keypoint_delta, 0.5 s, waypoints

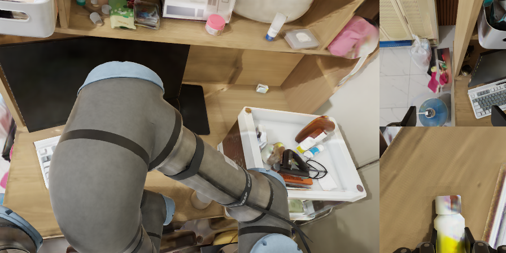R -100 919 299, -30 91 29, -63 -41 66, 35. L -416 321 315, -10 87 48, 98 1 18, 88. Camera 947, 20 81 55, 97 -24 0

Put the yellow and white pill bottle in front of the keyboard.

R499501499525517474475484526
